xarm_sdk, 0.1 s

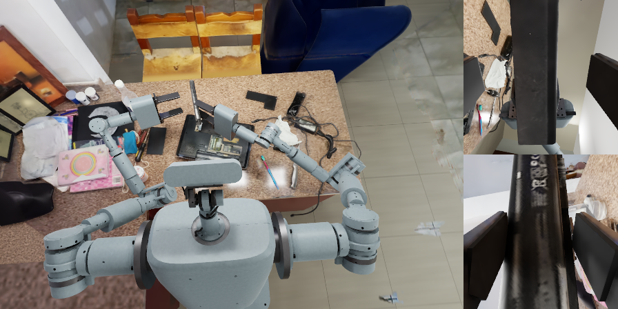R 546 53 230, 60 80 -7, -19 6 -98, 51. L 574 142 233, 32 -94 -12, 19 -6 98, 85. Camera 5 -46 1157, 33 -2 -94, -7 -100 0
right.set_servo_cartesian([546.0, 53.4, 229.7, -94.3, 10.8, -37.9])
right.set_gripper_position(491)
left.set_servo_cartesian([573.5, 141.9, 232.6, 96.8, 9.2, 20.2])
left.set_gripper_position(817)

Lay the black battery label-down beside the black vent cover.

right.set_servo_cartesian([545.9, 53.4, 230.1, -94.2, 11.0, -37.9])
right.set_gripper_position(98)
left.set_servo_cartesian([573.3, 140.1, 232.2, 97.2, 9.5, 20.2])
left.set_gripper_position(793)
